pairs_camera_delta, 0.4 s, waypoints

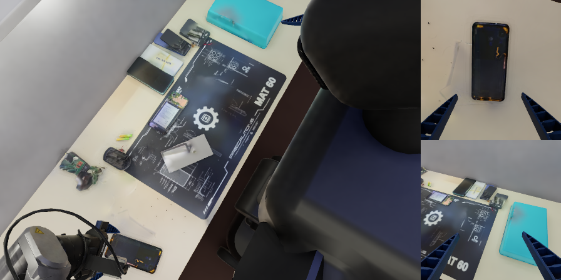R 222 -383 738, -80 0 60, 18 -95 25, 101. L -284 315 729, 25 33 91, -24 93 -27, 101. Camera 855, 0 -28 -96

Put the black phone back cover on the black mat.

L: position x=-8 y=+8 z=+53 rotation rx=-0.3 ry=+0.4 rz=+4.2
